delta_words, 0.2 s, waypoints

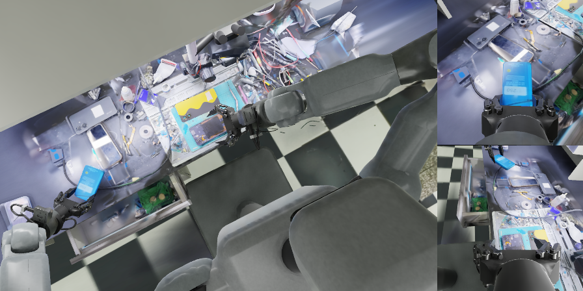R -21 984 185, -60 80 -5, -31 -17 93, 89. L -462 1081 -17, 16 87 47, 95 1 -33, 66. Camera 1144, 0 99 13, 100 0 0

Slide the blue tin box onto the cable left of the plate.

R open 1 L left 10 down 4 near 5 ccw 1 close 21
